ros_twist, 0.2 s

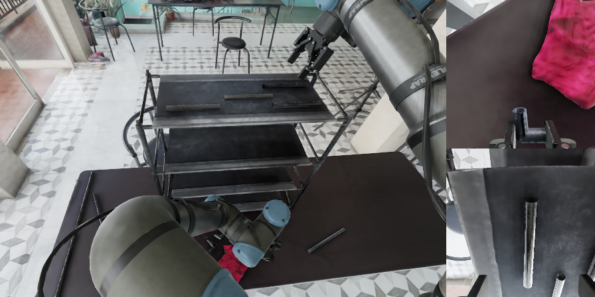R 660 -318 610, 0 42 -91, -100 0 0, 87. L 332 -235 50, 0 0 -100, 49 87 0, 32. Camera 74 -4 945, 65 -13 -75, -13 -99 6

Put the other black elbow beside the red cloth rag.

right_twist: {linear: {x: 0.000, y: 0.000, z: 0.000}, angular: {x: 0.00, y: 0.00, z: 0.00}}
right_gripper: {position: 0.087}
left_twist: {linear: {x: 0.004, y: 0.006, z: 0.000}, angular: {x: 0.00, y: 0.00, z: -0.03}}
left_gripper: {position: 0.000}
